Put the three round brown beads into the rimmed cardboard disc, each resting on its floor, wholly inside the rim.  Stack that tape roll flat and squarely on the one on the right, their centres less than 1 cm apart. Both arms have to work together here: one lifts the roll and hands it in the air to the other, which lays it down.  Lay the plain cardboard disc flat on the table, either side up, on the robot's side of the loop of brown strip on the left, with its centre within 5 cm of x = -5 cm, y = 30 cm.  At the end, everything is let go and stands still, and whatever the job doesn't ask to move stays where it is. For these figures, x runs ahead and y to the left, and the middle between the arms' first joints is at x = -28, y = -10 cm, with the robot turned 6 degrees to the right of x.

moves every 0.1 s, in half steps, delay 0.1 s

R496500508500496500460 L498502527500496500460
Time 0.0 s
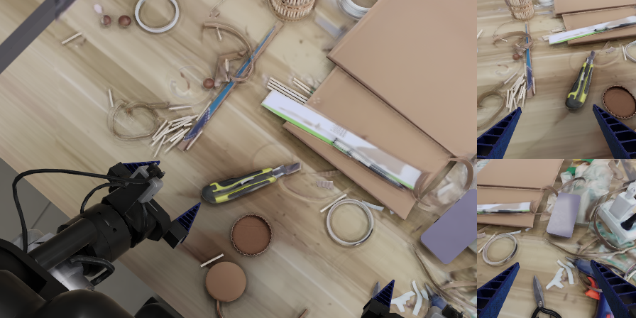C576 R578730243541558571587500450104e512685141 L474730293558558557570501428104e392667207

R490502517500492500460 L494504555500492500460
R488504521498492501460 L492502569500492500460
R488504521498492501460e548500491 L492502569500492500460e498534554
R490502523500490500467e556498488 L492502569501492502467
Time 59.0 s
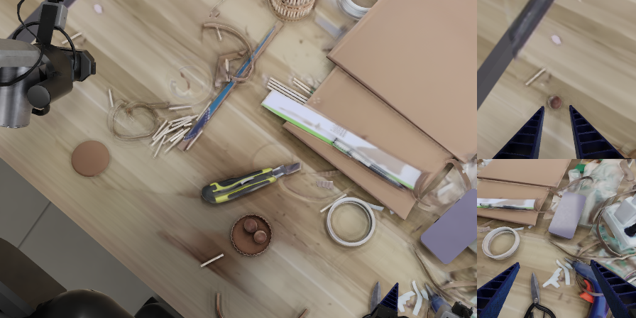C576 R579729243533561572591500459103e538678131 L420746361507582557599500487038e390632293

L496498491
L497498492
L499498496
hold
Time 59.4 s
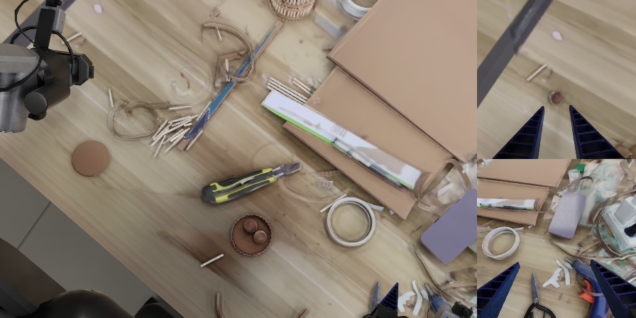C576 R579729243533561572591500459103e538678131 L419746359507582557599500487038e390632293

hold
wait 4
L500508513
L501516524
L503516520
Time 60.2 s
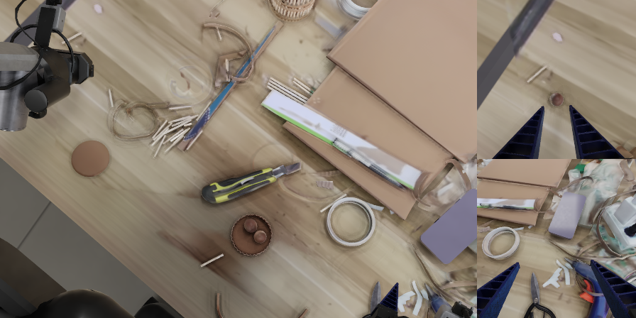C576 R579729243533561572591500459103e538678131 L419747360507582557599500487038e390633293

L500516510
L500518503
L500518500
L502510499
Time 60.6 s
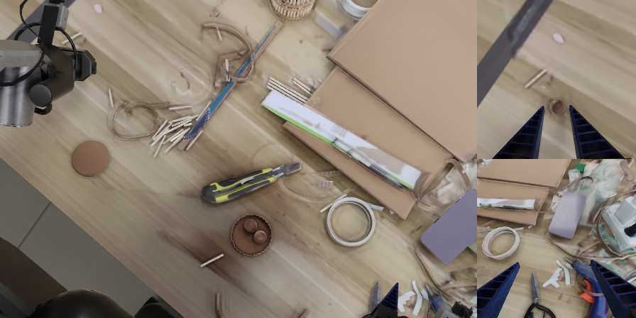C576 R579729243533561572591500459103e538678131 L419750362507582557599500487038e391636293

L502510499
L502512499
L502512499
L500512500
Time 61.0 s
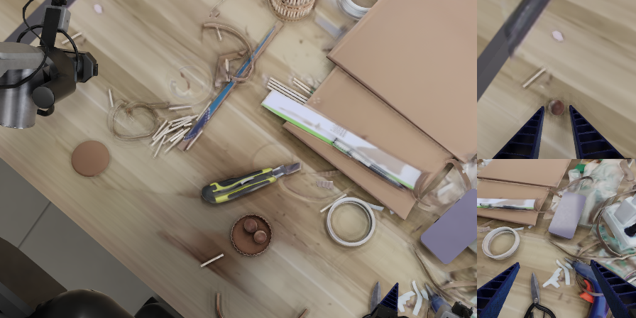C576 R579729243533561572591500459103e538678131 L419752362507582557599500487038e392638293

L500514500
L499510498
L500504497499500498476
L500502497499500498476
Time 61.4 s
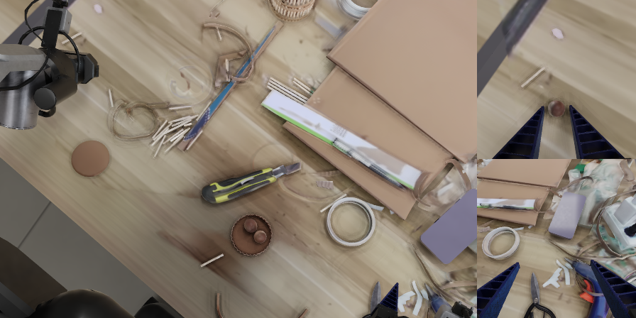C576 R579729243533561572591500459103e538678131 L420753362508582557599500487032e392640293

L498502501500500500487
L498500501500500500491
L500500500500500500491
L502502499500500500491
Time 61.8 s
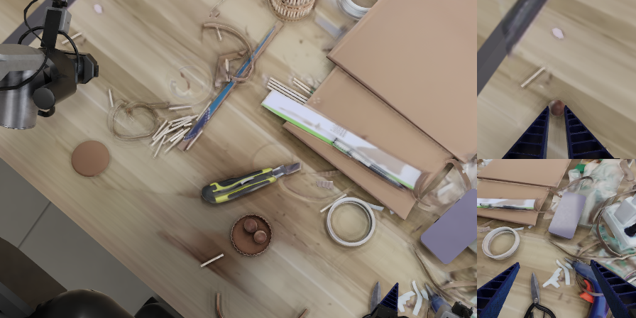C576 R579729243533561572591500459103e538678131 L419753362508582557599500487023e392639293

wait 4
L502472496
L505442494
L520438483500504500490
L535452466498508501490
L544470452497514502490
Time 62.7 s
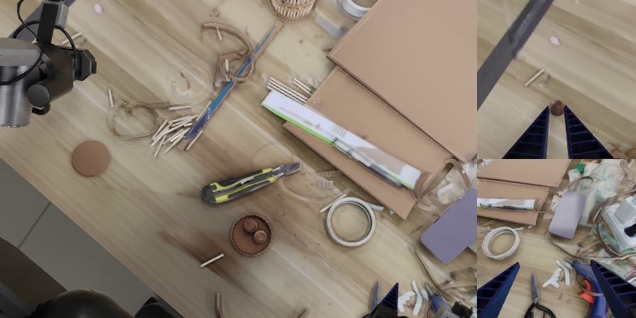C576 R579729243533561572591500459103e538678131 L422744359508582557599500486023e390631293

L548480451497518502490
L550490447496516501490
L549494448497516500490
L550498447498516501490
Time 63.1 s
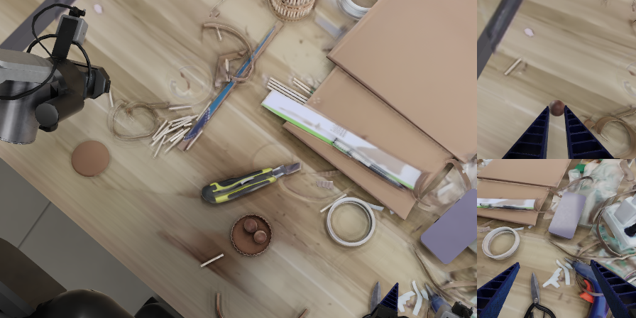C576 R579729243533561572591500459103e538678131 L431741349513584553597501474023e390627293

L546500448497514502490
L551500444496516501490
L549498445498516501490
L551500444498514501490
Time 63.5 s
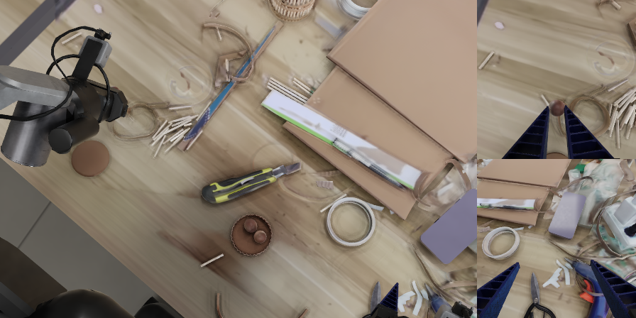C576 R579729243533561572591500459103e538678131 L441740338517585550593502464023e390628293

L551500444496514501490
L550500447496516501490
L550500447496516501490e499530496
L549498445498514501490e499536496
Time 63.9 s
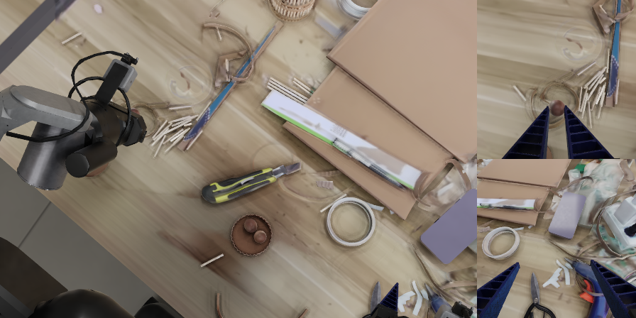C576 R579729243533561572591500459103e538678131 L451741327522586546589502454023e391632294

L547498447497512500490
L549500445496516501490
L550498447497516502490
L551498444498514501490
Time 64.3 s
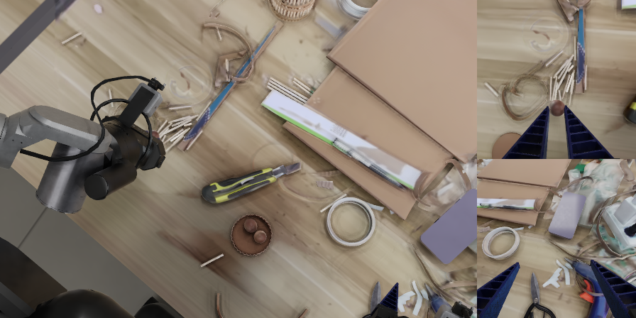C576 R579729243533561572591500459103e538678131 L461741316525587542584503445023e392639294

L549498445497514500490
L549500445496516501490
L549500448497516502490
L549500445498514501490e524552495
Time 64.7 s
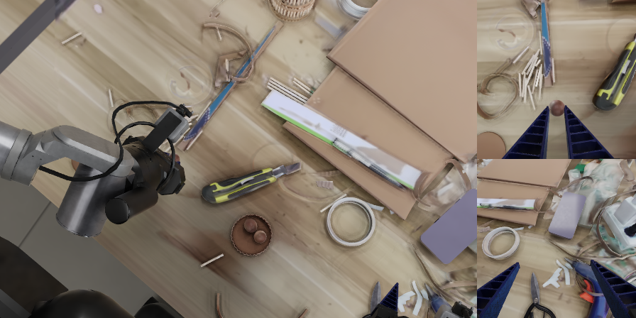C576 R579729243533561572591500459103e538678131 L471741305528588537577502436023e397647294

L549498445497514500490e524554492
L547498447496514501490
L547498449497514502490
L550498447498516501490
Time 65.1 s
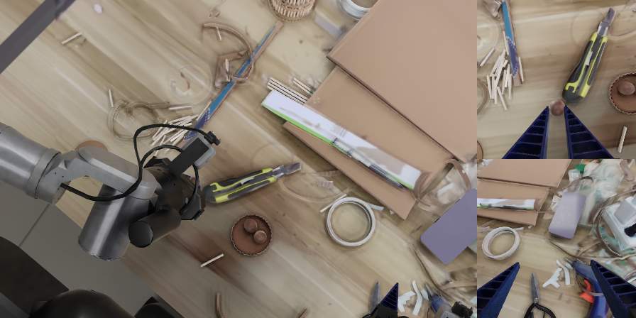C576 R579729243533561572591500459103e538678131 L481741294530590533570502429023e403658294

L550500447497516500490
L549504448497516500490
L546506448497514502490
L541508454497514502490e542544483
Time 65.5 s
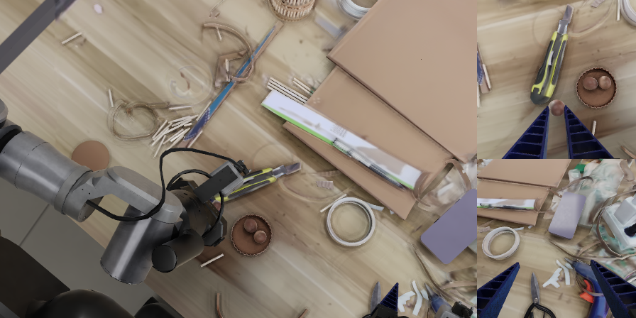C576 R579729243533561572591500459103e538678131 L491741282533590527562501421023e412666293

L535508463498512501490e534536482
L527508472498506501490
L516504485
L512506489501504502490
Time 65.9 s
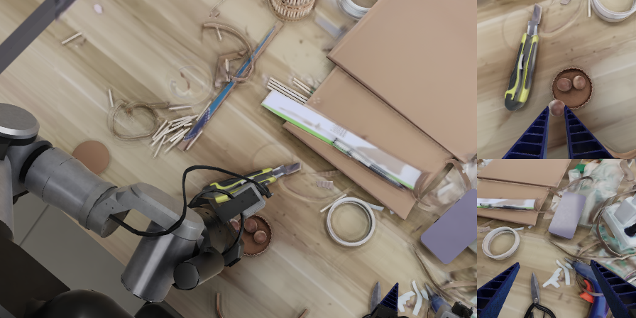C576 R579729243533561572591500459103e538678131 L498743275534591523556500417023e419673290

L512508486501506502490
L514506485
L510504490500504500490
L508504491
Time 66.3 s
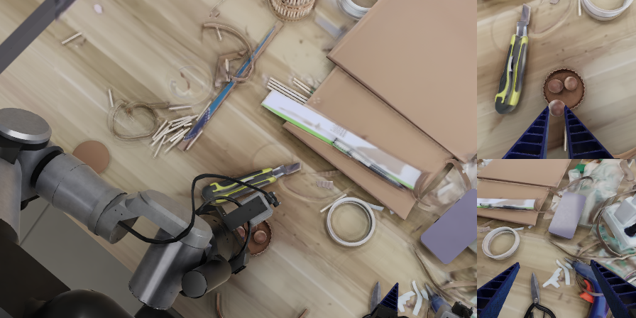C576 R579729243533561572591500459103e538678131 L500744272535591522554500416023e422675289

L507504492500504500490
L508502494
L508502494
L506502495501502502490
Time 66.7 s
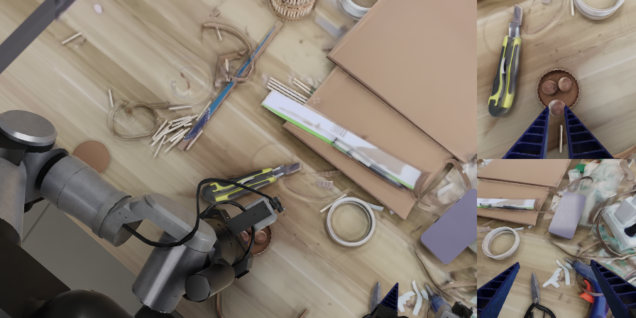C576 R579729243533561572591500459103e538678131 L502744270535591521552500415023e424676289

L505504496
hold
hold
hold
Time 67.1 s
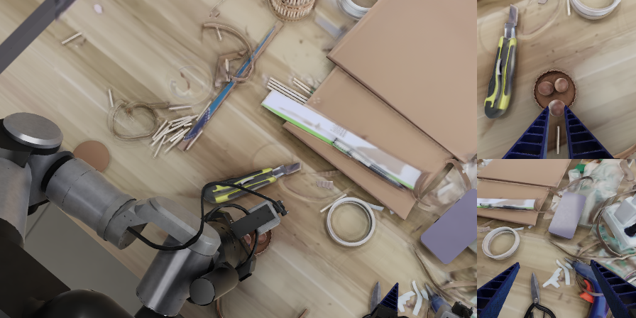C576 R579729243533561572591500459103e538678131 L503745269535591521551500414023e425676288

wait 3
L501512502
L504522502
L503518500
L500516500
L499516498
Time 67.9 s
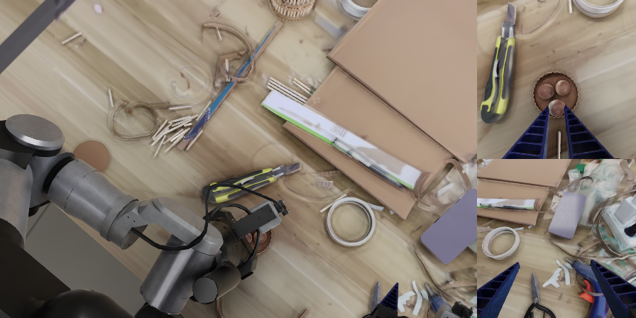C576 R579729243533561572591500459103e538678131 L503748270535591521551501414023e426677288

L498516497
L499508498
L499508498
L500510497
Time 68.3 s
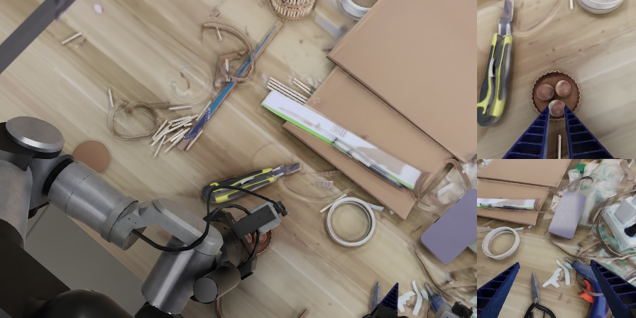C576 R579729243533561572591500459103e538678131 L503750270535591521551501414023e425678287

L499512498
L499510498
L499508498
L499504498497502500514
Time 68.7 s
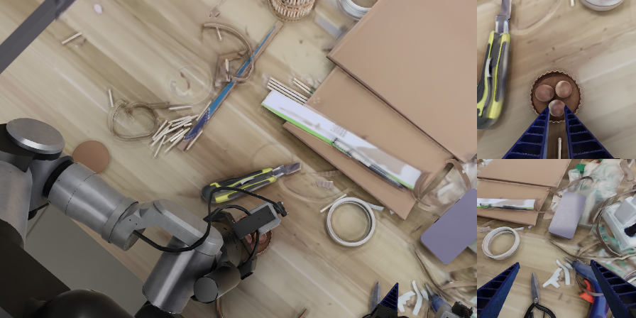C576 R579729243533561572591500459103e538678131 L503752270535591521551501414023e425678287

L500502497497502500508
hold
hold
hold
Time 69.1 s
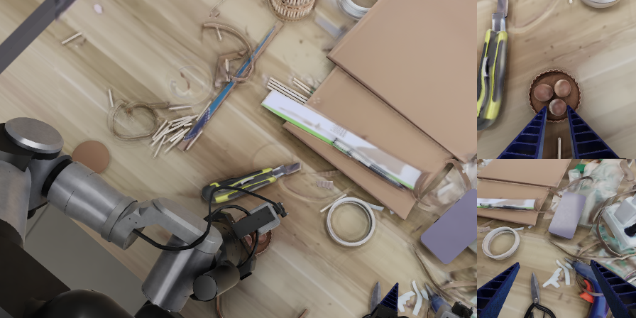C576 R579729243533561572591500459103e538678131 L503753269535592520550500414031e425677287

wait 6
L498476501
L497452502
L497442512502500499540
L493444520502500499540
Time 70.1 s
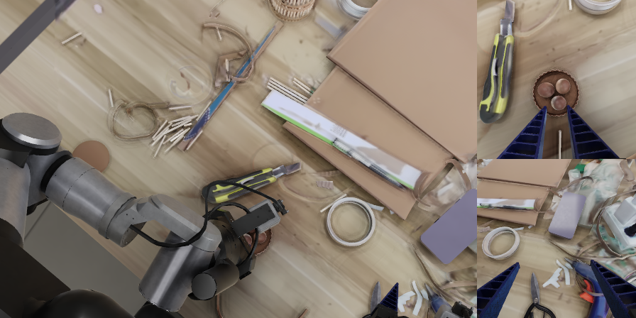C576 R579729243533561572591500459103e538678131 L502747270534592520551500414038e424676289

L489448528502500499540
L489450531502500499539
L486450531500500500527
L486450531502500499511
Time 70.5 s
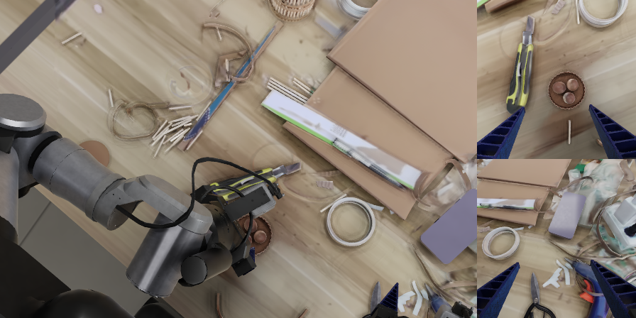C576 R579729243533561572591500459103e538678131 L500736275534592520551500414098e422670293

L491470522e485486506
L498490507
hold
hold
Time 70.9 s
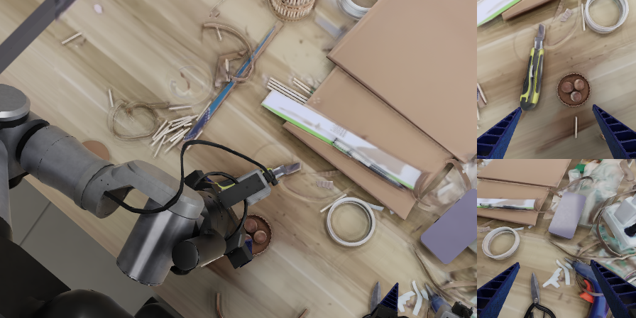C576 R579729243533561572591500459103e538678131 L498731278535591521551500414103e419667295

hold
hold
hold
hold
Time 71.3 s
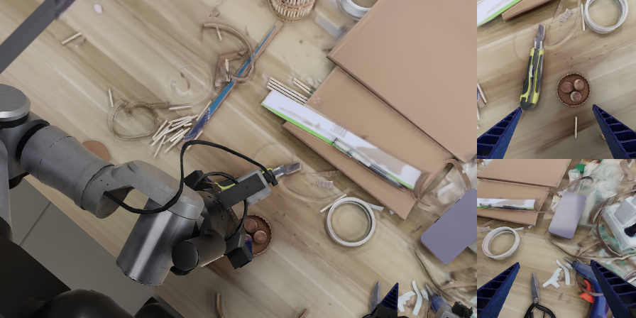C576 R579729243533561572591500459103e538678131 L498731278535591521551500414103e419667295

hold
hold
hold
hold
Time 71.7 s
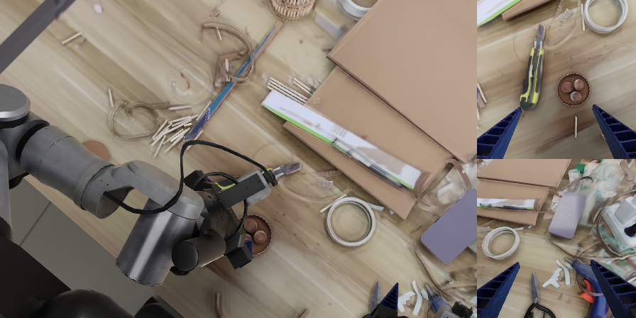C576 R579729243533561572591500459103e538678131 L498731278535591521551500414103e419667295

hold
hold
hold
hold
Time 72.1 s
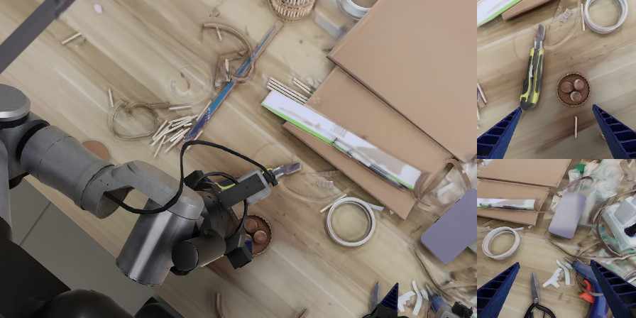C576 R579729243533561572591500459103e538678131 L498731278535591521551500414103e419667295

done
